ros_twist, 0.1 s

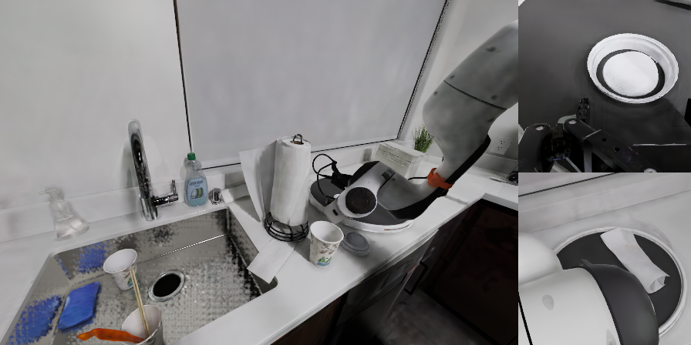R 603 -46 33, 57 -60 -56, -72 -69 0, 88. Camera 143 555 473, 83 -36 -42, -38 -92 5

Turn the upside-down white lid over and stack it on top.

twist: {linear: {x: 0.042, y: -0.041, z: -0.006}, angular: {x: 0.00, y: 0.00, z: 0.00}}
gripper: {position: 0.088}
